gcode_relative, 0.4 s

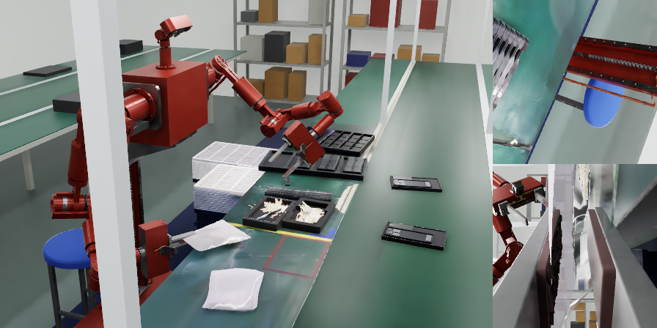R 201 -267 28, 53 85 -1, 0 -1 -100, 11. L 348 194 117, -58 -50 -64, -51 -38 77, 81. Camera 896 -1679 841, -32 88 -34, 94 34 0

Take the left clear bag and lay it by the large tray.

T1 G91 G1 X3.7 Y0.7 Z10.3 A-1.0 B0.6 C1.1 S0.0
T2 G91 G1 X-0.7 Y-14.2 Z2.1 A-4.1 B4.1 C2.5 S80.1
